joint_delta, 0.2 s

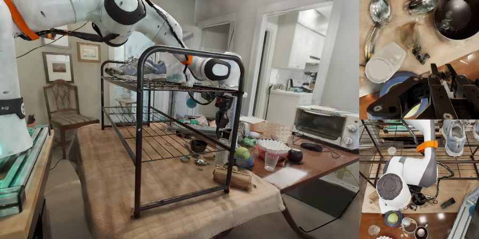R joints 13 66 -23 -58 24 116 15, 757 6 112, -7 1 -100, 42 91 -2, 17. Camera 201 -661 358, 45 86 -23, 89 -45 7

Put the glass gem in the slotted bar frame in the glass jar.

R475446503454469465340483
